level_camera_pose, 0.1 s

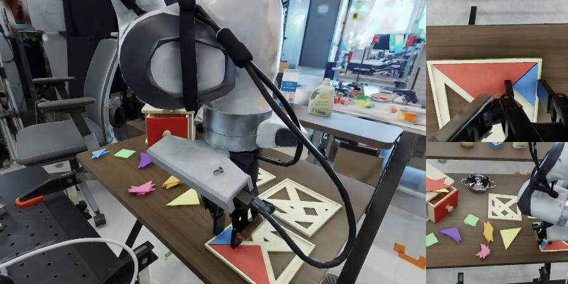R 35 298 302, 0 100 0, -73 0 69, 35. Camera 318, 2 41 91, 100 -4 0
R509575325500600500427500569035

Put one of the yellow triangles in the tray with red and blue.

R508570328500600500431500572071
